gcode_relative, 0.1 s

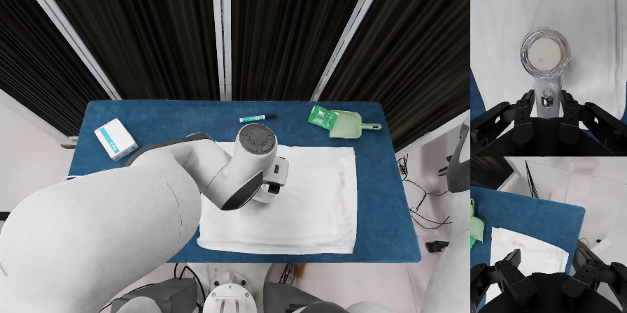R 350 -495 305, 0 0 -100, -97 -24 0, 85. L 403 -41 114, 2 0 -100, -98 19 -2, 41. Camera 189 -5 858, 38 1 -93, 5 -100 1

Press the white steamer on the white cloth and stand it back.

T1 G91 G1 X0.0 Y0.0 Z0.0 A0.0 B0.0 C0.0 S85.0
T2 G91 G1 X0.4 Y-13.0 Z-0.3 A0.0 B0.0 C0.0 S0.8
